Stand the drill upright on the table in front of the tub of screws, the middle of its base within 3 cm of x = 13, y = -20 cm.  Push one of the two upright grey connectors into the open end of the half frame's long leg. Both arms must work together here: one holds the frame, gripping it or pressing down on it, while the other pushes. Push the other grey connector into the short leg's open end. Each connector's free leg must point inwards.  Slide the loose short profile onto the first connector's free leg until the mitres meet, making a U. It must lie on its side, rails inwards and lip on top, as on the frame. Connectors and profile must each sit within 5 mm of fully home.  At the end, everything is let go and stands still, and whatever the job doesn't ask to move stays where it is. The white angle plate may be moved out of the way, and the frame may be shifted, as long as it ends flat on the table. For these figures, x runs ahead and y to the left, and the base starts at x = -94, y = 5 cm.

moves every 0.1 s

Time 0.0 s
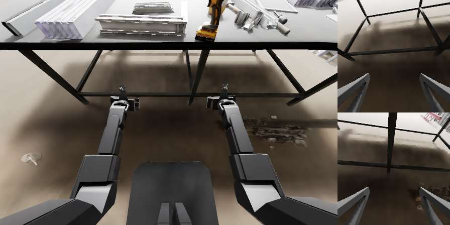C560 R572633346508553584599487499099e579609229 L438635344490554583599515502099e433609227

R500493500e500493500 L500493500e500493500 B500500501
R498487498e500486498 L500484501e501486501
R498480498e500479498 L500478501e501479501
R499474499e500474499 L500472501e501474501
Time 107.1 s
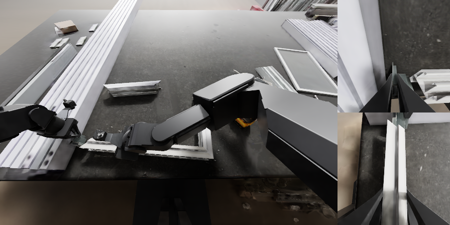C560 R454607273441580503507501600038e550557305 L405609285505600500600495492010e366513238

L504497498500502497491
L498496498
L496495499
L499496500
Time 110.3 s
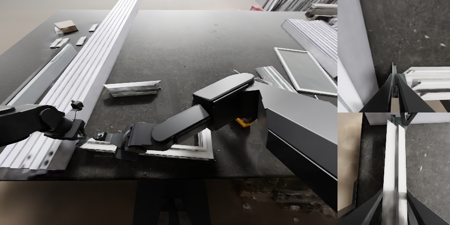C560 R454607273441580503507501600037e550557305 L413608283503600497600497493010e367515243

L506500498
L503500498
L500500498
L500500498
L500500498
hold
L500500498
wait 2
L501499501502501502491
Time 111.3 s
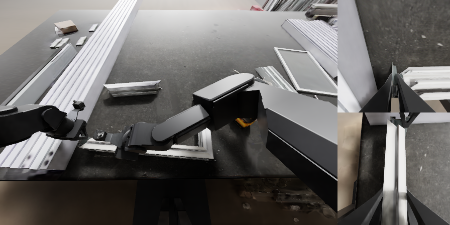C560 R454607273441580503507501600037e550557305 L414608283503600497600497492010e367516244

L502498504504501502491
L506498504503501501491
L507498504502501501491
L509499503
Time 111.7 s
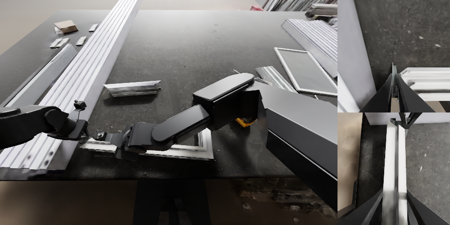C560 R454607273441580503507501600037e550557305 L416608283501600500600499492010e367516245

L508499501
L507499501
L507499500500500500491
L508499500500499499491
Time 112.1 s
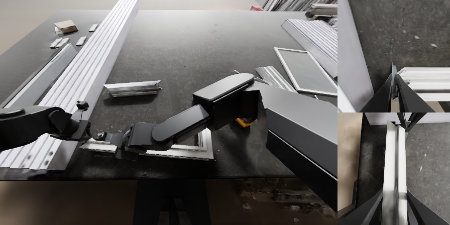C560 R454607273441580503507501600037e550557305 L418608282501600500600499492010e368517247

L509499500
L508499501
L510499500500500498491
L509499499
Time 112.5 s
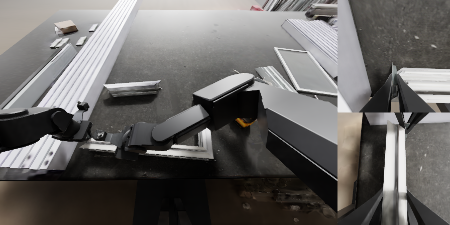C560 R454607273441580503507501600037e550557305 L419609282500600500600500496010e368518248

L509499499
L509499499
L509499499
L509499499
L509499499
L509498499
L509499499
L509498500
L505499499500501499514
L500500500500500500508
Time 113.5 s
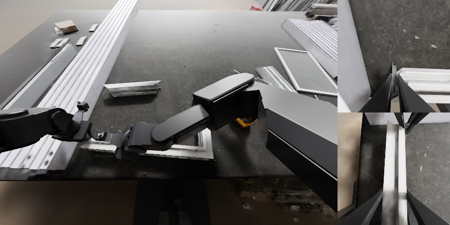C560 R454607273441580503507501600037e550557305 L419609282500600500600500496013e368518248

L500495501500500500506
L502491504
L502481507
L502472510
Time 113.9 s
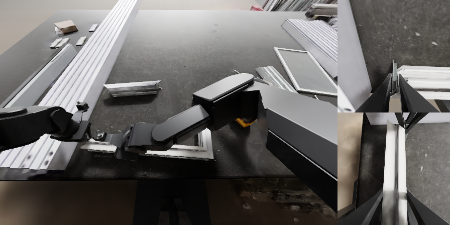C560 R455607272441580503506501600037e550557305 L419606281500600496600500496015e368517248

R501501501 L504456515504501499500
R501501501 L500445517505500500500
R501501501 L502459530509506499540
L505481537509513499540
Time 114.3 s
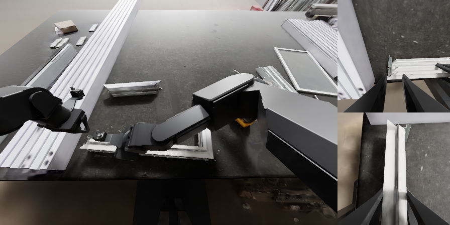C560 R455607272441580503506501600037e550557305 L423593285503600497599497486040e368513246

L507494546507519500529
L510495561508523500510
L510495566508523500500
L508494566508522500500e512506531
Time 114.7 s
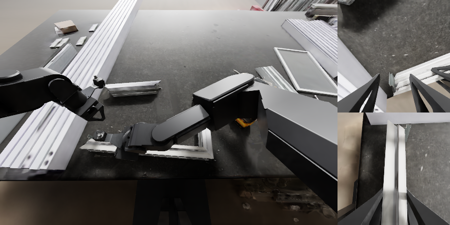C560 R455607272441580503506501600037e550557305 L431593301507600501585495448058e371515257

L506493566508522500500e513506531
L508494566508521498500
L507498562506521499500
L507495565506521499500
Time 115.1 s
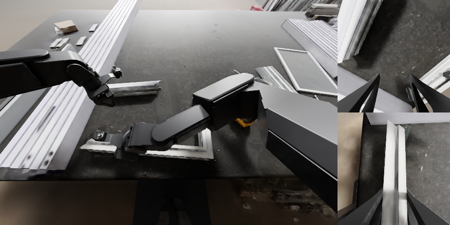C560 R455607272441580503506501600037e550557305 L439594320513599501557493418058e378518271

L508490569507521498500
L507489570507521498500
L504495565507520498500
L503500562506519498500
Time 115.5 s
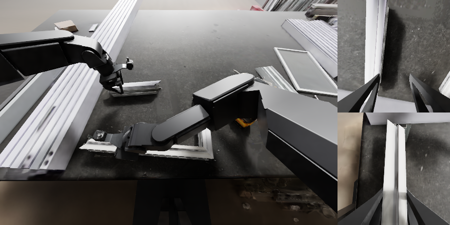C560 R454607272441580503506501600037e550557305 L446596338519598499518495402058e390519286

L498499548505511499500
L496496539505504499500e519505516
L493492523503501499500e507503505
L493494516502496499500
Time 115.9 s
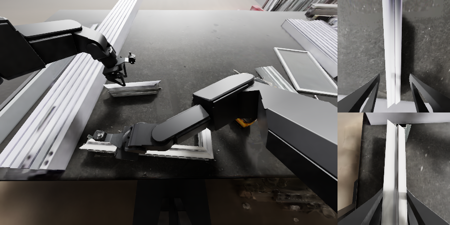C560 R454607272441580503506501600037e550557305 L446595349521598501508499400058e397521293

L496498507
L497498506
L497496507
L497496507
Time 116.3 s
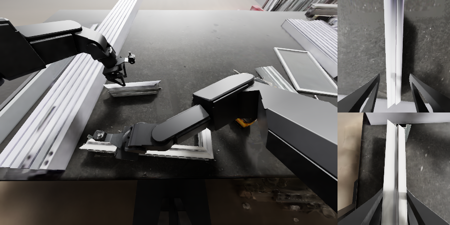C560 R454607272441580503506501600037e550557305 L446596349521598501509499400058e397521293

L498497505
L499498503
L499498502
L499498501
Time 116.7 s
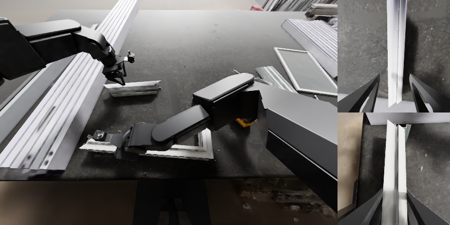C560 R454607272441580503506501600037e550557305 L445595350522598501510499401059e397521293

L500498501
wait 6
L501509500
L501520499500501501500
L501533496
L501541494
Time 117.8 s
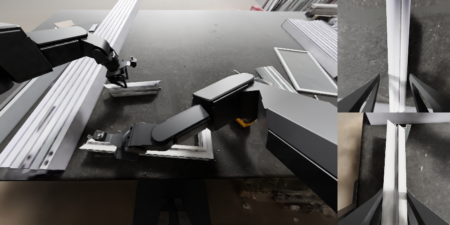C560 R454607272441580503506501600037e550557305 L446603351521598502508501400059e398525294

L499532495
L498520497
L498508499
L499505498
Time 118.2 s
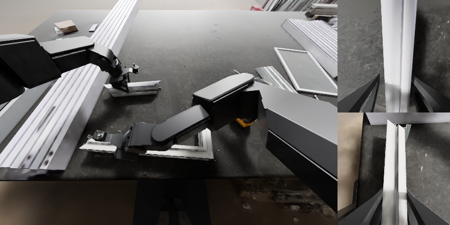C560 R454607272441580503506501600037e550557305 L446609350521598502508500400059e400528294

L499505497
L499504497
L499504497
L499504497
L499503498
L499502499
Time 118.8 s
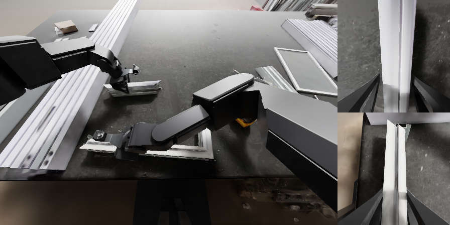C560 R454607272441580503506501600037e550557305 L446610350520598501509499400059e400529294

hold
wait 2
L501499500500500500492
L501500500500500500492
L501500499500500500485
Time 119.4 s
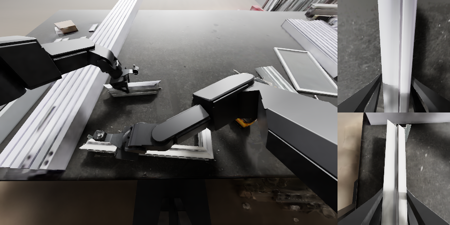C560 R454607272441580503506501600037e550557305 L446610350520598501509499400049e400529294

L500499499500500500485
L500499499500501500485
L500499500500501500485
L500499500501500500485
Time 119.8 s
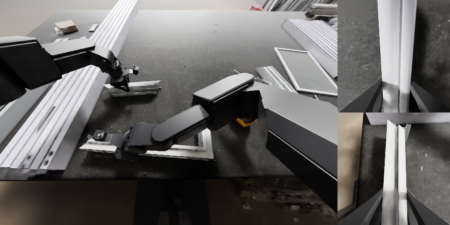C560 R454607272441580503506501600037e550557305 L446610350520598501508499400036e400529294

L500499500501500500492
L499499499500500500492
L498499500500500500492
hold
L496494496500495500490
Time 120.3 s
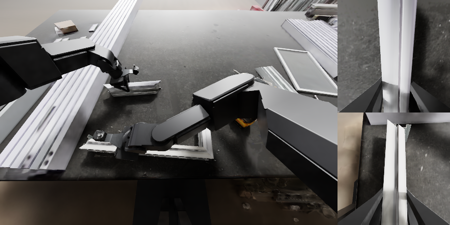C560 R454607272441580503506501600037e550557305 L446610350520598502510500401036e399529293

L493488492500489500490
L488485482500483499490
L483485477500479499490
L483490470500477498490
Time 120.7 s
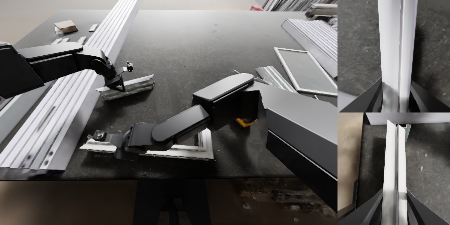C560 R454607272441580503506501600037e550557305 L439606346517598509541501409036e390528285

L487494469500475497490
L488496466500475497490
L488495468500474498490
L488494468500474498490
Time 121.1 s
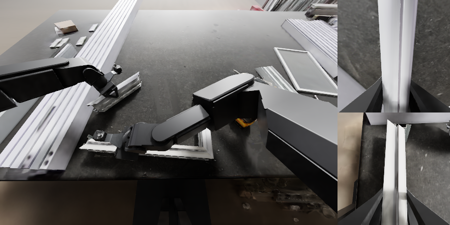C560 R454607272441580503506501600037e550557305 L431607336512598516576501435036e380529272

L488494469501474498490e481505467
L489495469500475497490e484506470
L490497470500476497490
L492498477501481498490
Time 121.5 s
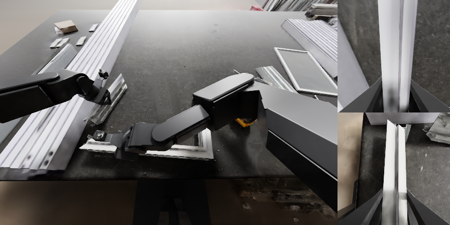C560 R454607272441580503506501600037e550557305 L424608325505598520595501470036e374531262

L496501480501486498490
L499505483500492499490
L501506486499497499490
L501503491
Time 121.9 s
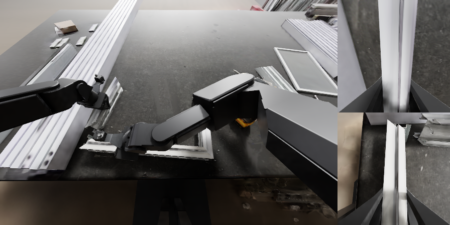C560 R454607272441580503506501600037e550557305 L423610321503598522598501481036e373532260

L500503492
L501503492
L501503492
L501502492
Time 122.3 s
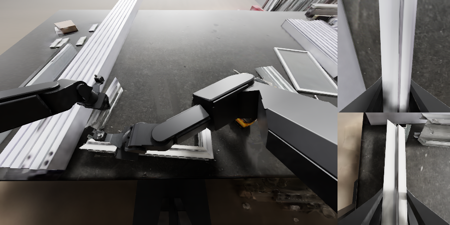C560 R454607272441580503506501600037e550557305 L423610321503597523598501481036e373532259

L501502493
L501502493
L500501494
L500500496
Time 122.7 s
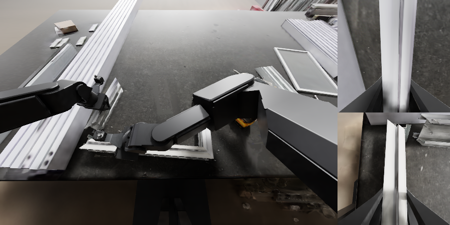C560 R454607272441580503506501600037e550557305 L423610320504597523598500481036e373532259

L500500497
hold
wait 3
R501501500503501499490
R501501499506501499490
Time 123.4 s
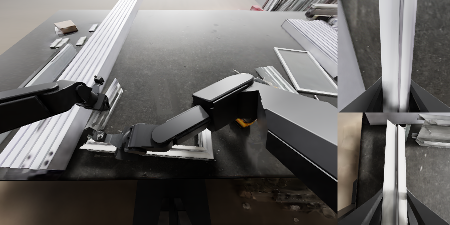C560 R454607272441580505507499600037e549557305 L423610319504597522598500481036e373532259

R500501497506500499490 L500500497
R501501498505499498490 L501500494
R501501499504499498490 L502500491
R502502499e499503498 L502500490
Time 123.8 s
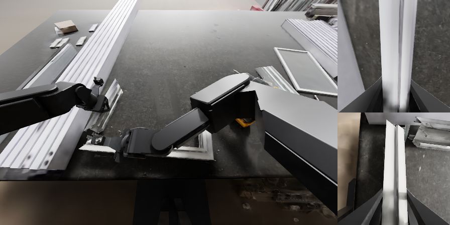C560 R454607272441580510508494599037e547557305 L424610317504597522598500482036e372532258

R502503499e502505498 L502500489
L503500490501500500490
L505500491
L507500492
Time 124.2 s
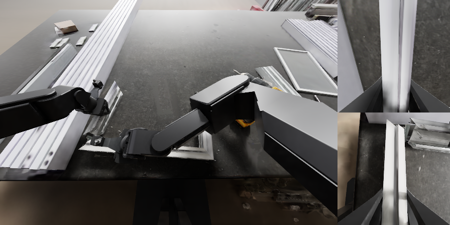C560 R454607272441580510507493599037e547558305 L424610313504597522599500483036e372532256

L508500492
L508500492
L507500491
Re504506497 L507500491
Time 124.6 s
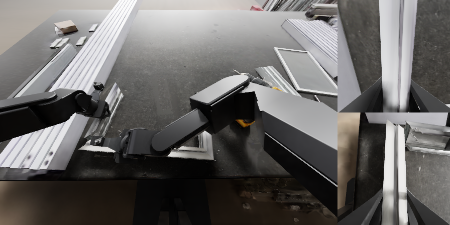C560 R454607271441580510507493599037e547558305 L426610310504597522599500484036e372532256

R501502501498500500490e506507497 L504500490
R501502502497500500490 L502500490
R501502502497500499490 L501500488
R501501502 L500500489
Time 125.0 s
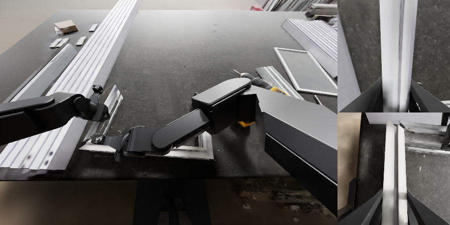C560 R454607272441580508507496600037e549560304 L426610307504597523599500483036e371532254

R501501502498501499490 L499500490500500500490
R501501502e505505497 L497500491
R500501502498500500490 L497500494500498500490
R501501501497500500490 L495500497500496500490
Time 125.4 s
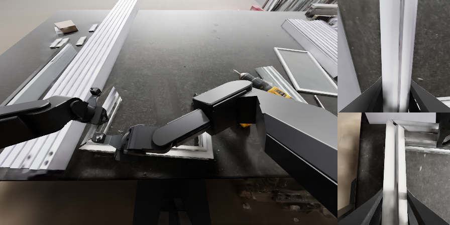C560 R455607272441581506507498600037e551561303 L425610304504597523599500485036e370531252

R501501502 L494500498500496500490
R501501502498500500490 L493500499500496500490
R501501502 L493500498500496501490
L493500496500496501490
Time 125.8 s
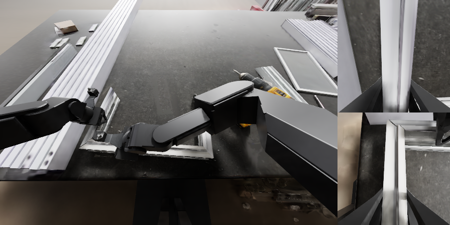C560 R454607272441580504507500600037e552561303 L424610303503597523599500489036e370530251

L495500495500497500490
L496500494
R501501502 L498500496
R501501502 L500500497
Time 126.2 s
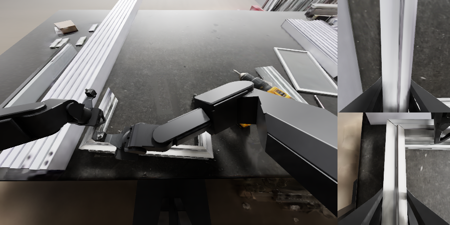C560 R454607272441580503506501600037e552561303 L423610302502597524600500491036e369530250

R501501502 L500500498
R501501502 L500500498
R501501502 L500500498
R501501502 L500500498
R501501502 L500500498
R501501502 L500500498
R501501502 L500500500
R501501502 L500501501
R501501502
R501501502
R501501502 L499501501500500500530
R501501502 L499501501500500500530
R501501502 L498499504501500501520
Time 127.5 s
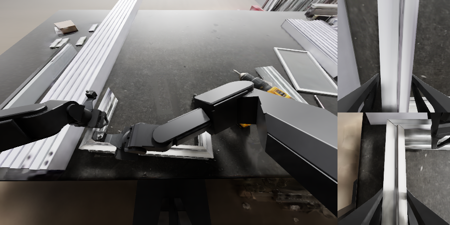C560 R454607272441580503506501600037e552561303 L423611300502598521600499491062e369530250

R501501502 L498497507
R501501502 L499497507
R501501502 L499498505
R501501502 L500498504
R501501502 L500498503
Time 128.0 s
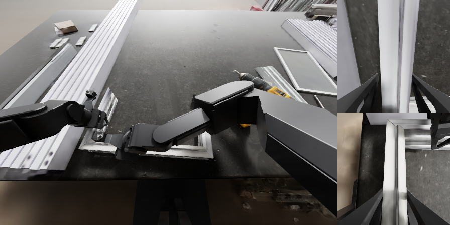C560 R454607272441580503506501600037e552561303 L423611300502598521600500491064e369530250

R501501502 L501498503
R501501502 L501498502
R501501502 L500498502
R501501502 L500498502
R501501502
R501501502
R501501502
R501501502
R501501502
R500499501
R500497500500500500490
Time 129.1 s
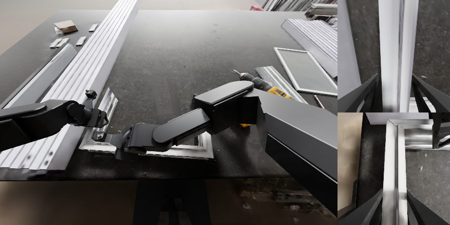C560 R454607272441580503506501600037e552561303 L423611301502598522600500491064e369530250

R500497500501499500534
R500497500500499500534
R499496499500500501524
R499495499500500501506
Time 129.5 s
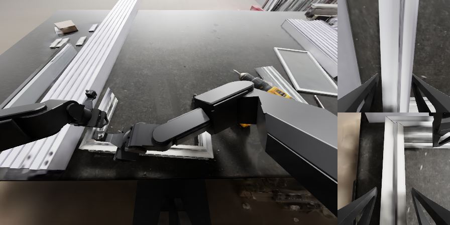C560 R455608273442581504507501600068e552561303 L423611301502598522600500491064e369530250

R499494498
R499494498
R499494498
R499490498 L500494500500500500506
R499485498 L500489500500500500506
R500477497 L501480501
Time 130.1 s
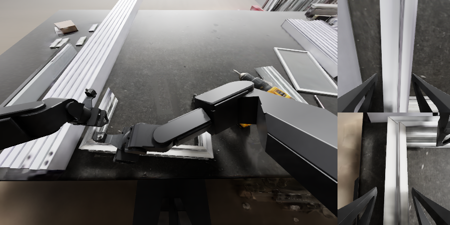C560 R456606271443582503507502600068e552561304 L423609301502598521600500491068e369529250

R500470500 L501473499
R502463499 L500466497
R506460498e506490505 L500461498
R509456497501498502500e508489505 L501457497
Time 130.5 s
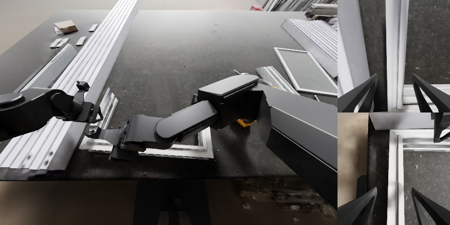C560 R458594271443582502506502600068e553557306 L422597300501598521600501491068e368524247

R512455499501499503500 L502455496
R511464501501499503500 L503465495
R507473500 L502475497
R504487500 L501487496
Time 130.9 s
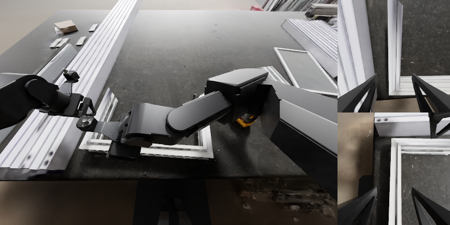C560 R462583271442581502506502600068e556553307 L422586299501598522600501491068e367519244

R501492500 L501492498
R500496500 L501496498
R500496500 L501496498
R500497501 L501496498
R500497501 L501497498
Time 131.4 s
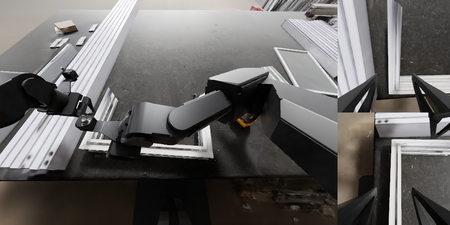C560 R462583271441581502506501600068e556552308 L423585299502598522600500491068e367519243

R500497501 L500497499
R500497500 L499498499
hold
hold
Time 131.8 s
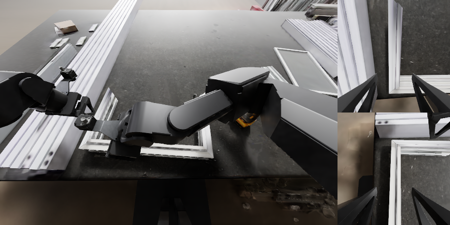C560 R462582271441581502505501600068e556552308 L422585299502597522600500491068e366518242

hold
hold
hold
hold
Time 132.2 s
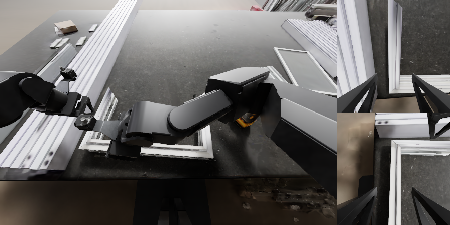C560 R462582271441581502506501600068e556552308 L423585299502597522600500491068e366518242

hold
hold
hold
hold
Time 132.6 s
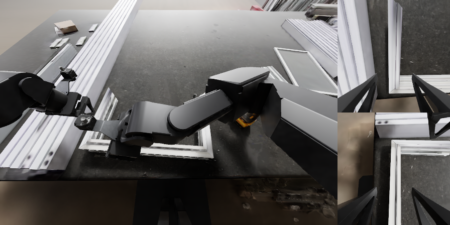C560 R462582271441581502506501600068e556552308 L423585299502597522600500491068e366518242

hold
hold
hold
hold
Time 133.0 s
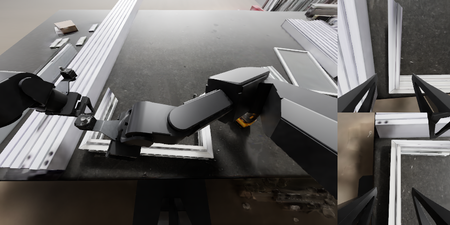C560 R462582271441581502506501600068e556552308 L422585299502597522600500491068e366518242

done
